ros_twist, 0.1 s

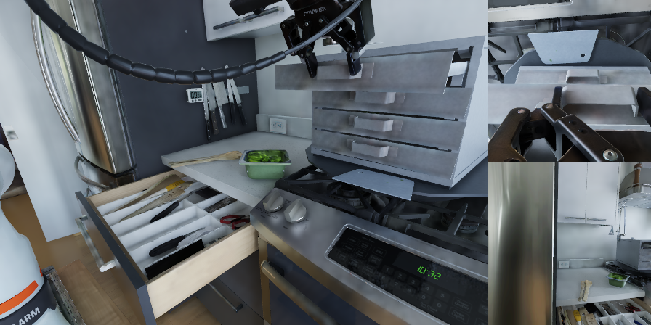R 490 -295 330, 44 -8 -89, 16 99 0, 75. Camera 60 -500 339, 66 67 -33, 69 -72 -7

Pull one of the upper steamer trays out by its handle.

twist: {linear: {x: -0.025, y: 0.004, z: 0.002}, angular: {x: 0.00, y: 0.00, z: 0.00}}
gripper: {position: 0.060}
